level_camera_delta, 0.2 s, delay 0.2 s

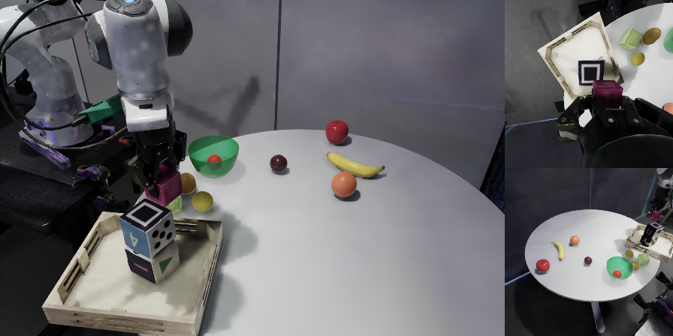R -174 488 644, 1 100 2, 56 -2 83, 48. Camera 721, 0 57 82, 100 0 0

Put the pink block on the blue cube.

R462531488498499501460
